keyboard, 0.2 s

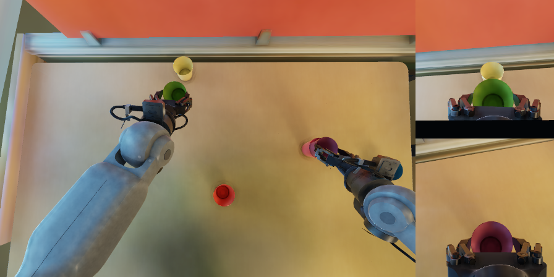R 394 676 46, 9 88 47, 98 0 -20, 76. L -108 610 215, 4 74 68, 100 2 -7, 75. Camera 808, -1 99 11, 100 1 0

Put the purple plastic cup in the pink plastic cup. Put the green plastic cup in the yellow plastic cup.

R> a9 s8 x40 L> x41
